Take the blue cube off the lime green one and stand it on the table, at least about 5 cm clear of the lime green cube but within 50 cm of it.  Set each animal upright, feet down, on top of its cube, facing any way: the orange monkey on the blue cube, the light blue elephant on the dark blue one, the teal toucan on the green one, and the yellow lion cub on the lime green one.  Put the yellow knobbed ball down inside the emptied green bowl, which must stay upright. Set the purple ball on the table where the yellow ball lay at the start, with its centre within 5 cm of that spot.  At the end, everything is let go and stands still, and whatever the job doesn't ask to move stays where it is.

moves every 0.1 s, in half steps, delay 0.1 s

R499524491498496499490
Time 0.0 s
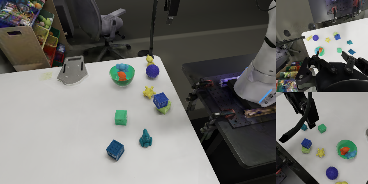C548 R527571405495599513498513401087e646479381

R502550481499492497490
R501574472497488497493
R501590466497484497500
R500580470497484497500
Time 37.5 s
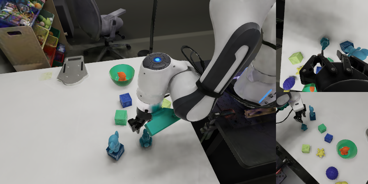C548 R504653336492600503416495447056e580500347

R512526498493520491500
R510526498495520491500
R506526496495518491500
R502526494495518491500
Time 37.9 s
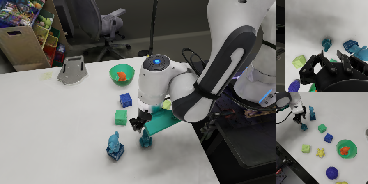C548 R506656337495600502411497455056e578501346

R501526494493516491500
R499526493493516491500
R494520493495512491500
R492514492494510493500
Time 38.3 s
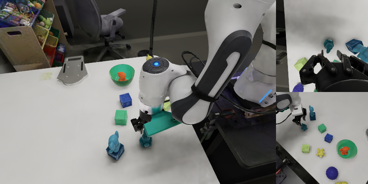C548 R508659338497600502408498461056e577502346

R491510490496506494500
R492508488496506494500
R492506488496504494500
R492506488495504496500
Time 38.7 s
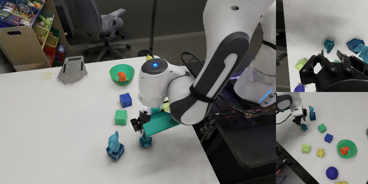C548 R508659338498600502407499463056e576503346

R491506490495504496500
R493506495
R496504498
hold
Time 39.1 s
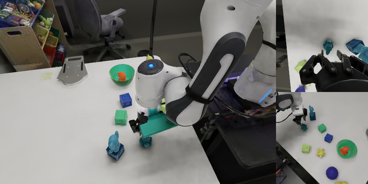C548 R507660336500600500406500466056e575504346

hold
hold
hold
hold
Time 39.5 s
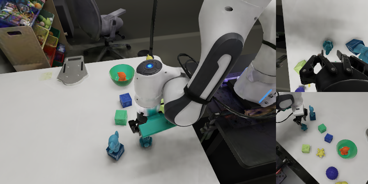C548 R507661336500600500406500465056e575504346

hold
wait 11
R501510503
R501522503
R501538503
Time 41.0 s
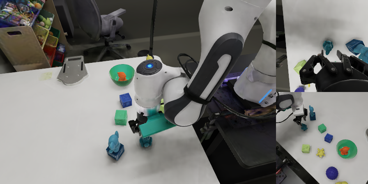C548 R507661336501600500406500465056e575504346

R499548502
R497550501
R491550501
R486544498
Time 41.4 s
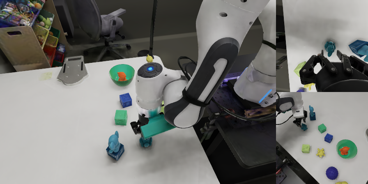C548 R509665337502600499406502465056e573506346

R482540497
R480538496
R482536497
R482534497
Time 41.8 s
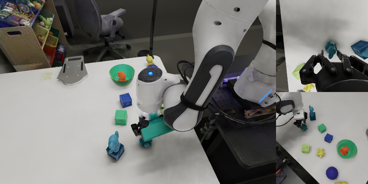C548 R509668337502600500406502465056e571508346

R482528497
R484524497
R484520496
R484518496
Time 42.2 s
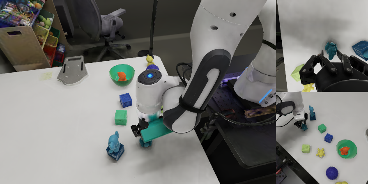C548 R509670337502600500406502465056e569510345

R484514496500500504460
R484514497500500504460
R487512499501500503460
R492508499501500503460
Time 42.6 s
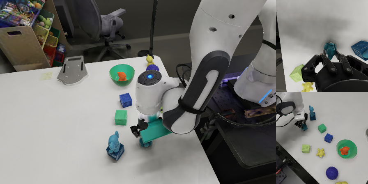C548 R508671337501600500406501465037e569511345

R496504498501500503467
R498502499502500501473
R498502499502500501473
R498504499502500501473
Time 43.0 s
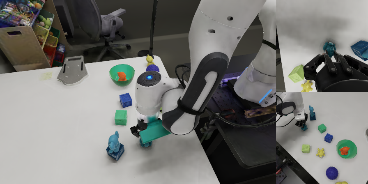C548 R507671337501600500406500465027e569512345

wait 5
R493486506502496501490
R486468512502490501490
R471446527502484501490
R456424542500478500490
R445404563501472498490
R437392577500466496490
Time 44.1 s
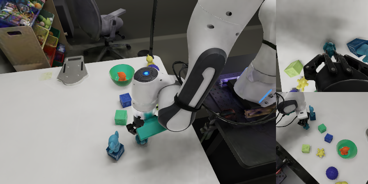C548 R501667340498600500409498459027e569510346

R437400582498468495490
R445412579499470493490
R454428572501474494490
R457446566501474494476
